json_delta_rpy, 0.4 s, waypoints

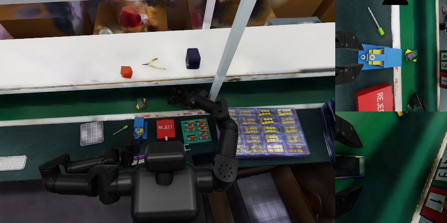R 674 -84 12, 50 37 -78, 59 -81 0, 88. L 319 175 111, 65 -4 -76, -6 -100 0, 31. Camera -108 -19 1274, 47 -1 -89, -6 -100 -2

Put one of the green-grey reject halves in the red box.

{"right": {"position": {"x": -4.7, "y": -1.5, "z": 3.3}, "rotation": {"roll": -0.1, "pitch": -0.2, "yaw": 0.2}, "grip": 0.45}, "left": {"position": {"x": -0.1, "y": -0.6, "z": -0.9}, "rotation": {"roll": -0.2, "pitch": -0.2, "yaw": -0.3}}}
